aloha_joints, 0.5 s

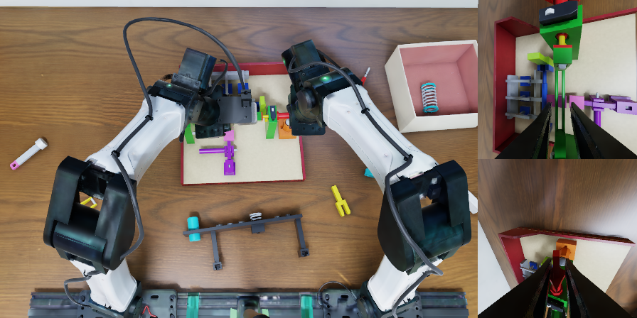R joints 23 108 84 -50 5 109, 393 -111 108, 28 1 -96, -96 -5 -28, 21. L joints -21 108 77 -34 20 66, 394 47 94, 25 -44 -86, -97 -6 -25, 28. Camera 24 27 900, 32 0 -95, 0 -100 0
[-0.369, 1.890, 1.338, -0.590, 0.344, 1.153, 0.30, 0.394, 1.890, 1.472, -0.881, 0.090, 1.909, 0.23]

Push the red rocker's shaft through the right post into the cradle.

[-0.372, 1.880, 1.344, -0.598, 0.346, 1.160, 0.31, 0.383, 1.872, 1.482, -0.902, 0.103, 1.907, 0.23]
